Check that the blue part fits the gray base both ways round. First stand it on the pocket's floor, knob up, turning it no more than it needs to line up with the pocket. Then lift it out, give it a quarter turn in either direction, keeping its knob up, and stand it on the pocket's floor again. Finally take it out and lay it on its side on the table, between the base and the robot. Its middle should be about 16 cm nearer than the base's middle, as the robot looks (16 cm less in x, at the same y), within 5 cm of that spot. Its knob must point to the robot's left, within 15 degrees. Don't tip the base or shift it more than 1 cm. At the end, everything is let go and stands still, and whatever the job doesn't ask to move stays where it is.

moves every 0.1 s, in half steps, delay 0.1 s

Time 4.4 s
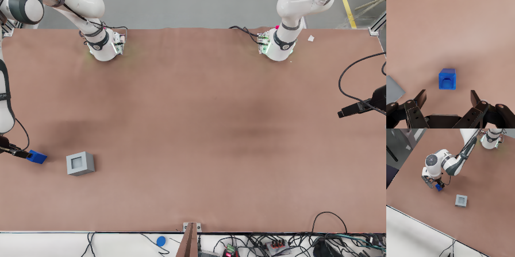C570 R298734308498600502409498542087e344623409

R493516486
R495510487
R496504485
R498500486
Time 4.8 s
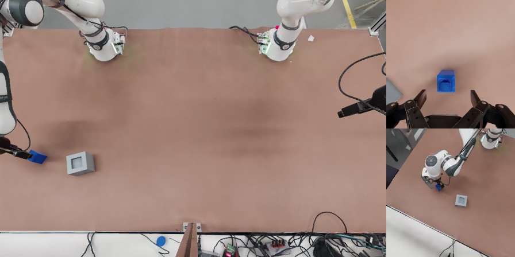C570 R298737308498600502410498543087e343624408

R498498486
R499498488
R499498488
R498500490
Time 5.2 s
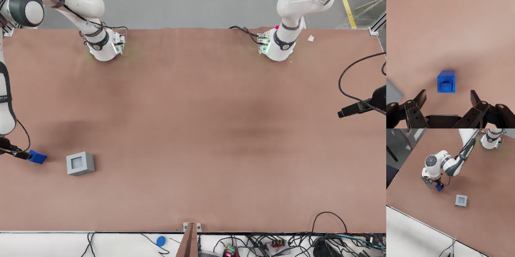C570 R298737307499600501410498543087e343624408

R497500492
R500502496
hold
hold
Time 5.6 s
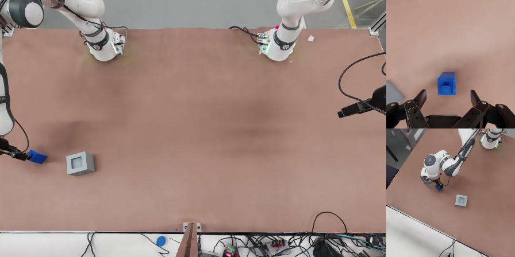C570 R297737306500600500410500544087e343625408

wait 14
R501504503
R504512502
R506530501
R509550500
R509568500502502501492
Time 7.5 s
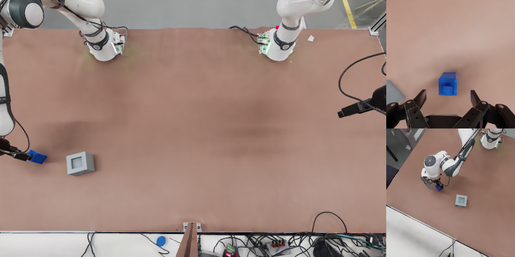C570 R298738306500600500410500543087e342626407

R505580498499502502492
R502580496499502502485
R500574496497502503493
R500556496497502503491
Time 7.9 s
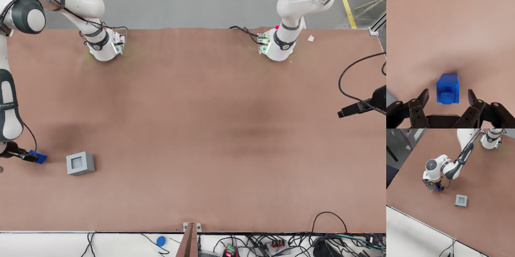C570 R299748306501600501410500543076e342629405

R500540496
R499522497
R499512497
R499508497
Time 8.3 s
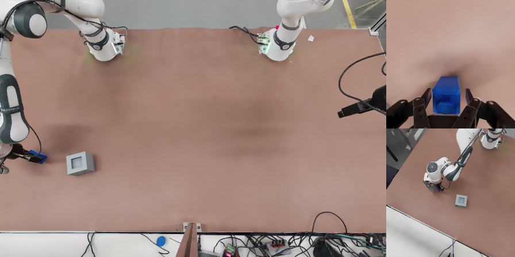C570 R299753306500600501410500543070e341632403

R499508497
R500508500499502502460
R501508503500502500460
R501506503500502500460
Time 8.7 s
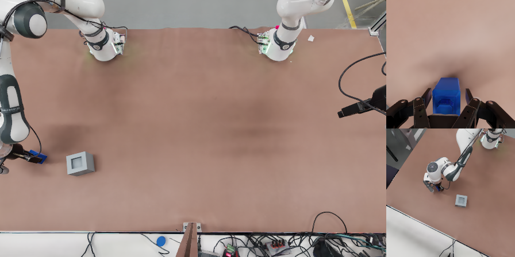C570 R299753306500600500410500544062e341632403

R502502501500502500460
R502502501500502500460
R502502501500502500460
R502502501500502500460
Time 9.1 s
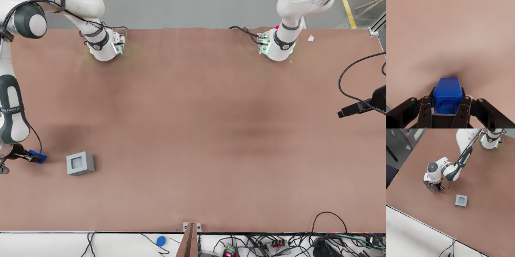C570 R299754306500600500410500544047e341632403

hold
hold
hold
hold
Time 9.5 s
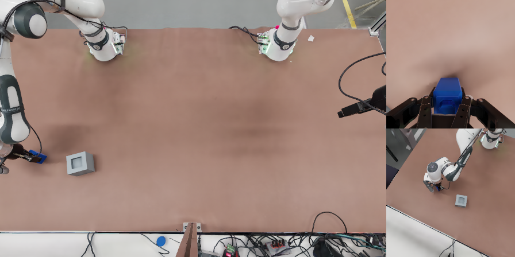C570 R299754306500600500410500544047e341632403

R502492501
R504484502
R516462499500494500490
R530440496500488500490
R559412492502478501490
R582392494502468501490
R603382497504460502490
R609380502505456503490
